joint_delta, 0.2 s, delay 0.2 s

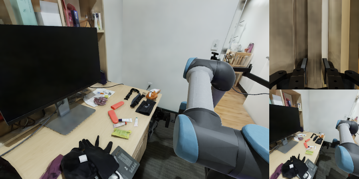R joints -268 -12 79 -64 -5 -272, 533 398 -115, -11 99 0, 0 0 100, 21. Camera -303 222 533, 82 33 -46, 40 -92 6

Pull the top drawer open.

R382487554441381520480
